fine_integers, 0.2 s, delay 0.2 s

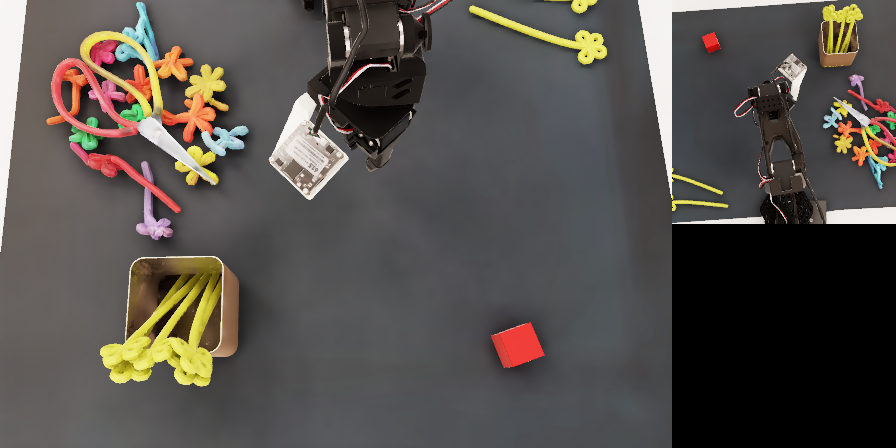R 197 33 62, 10 0 -100, -68 -73 -7, 18. Camera 385 14 561, -24 -1 -97, -4 100 0
19705,3323,6237,-28852,11350,-1378,1826

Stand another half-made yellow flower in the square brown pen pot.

18650,6975,6052,-30062,7086,-1602,1702
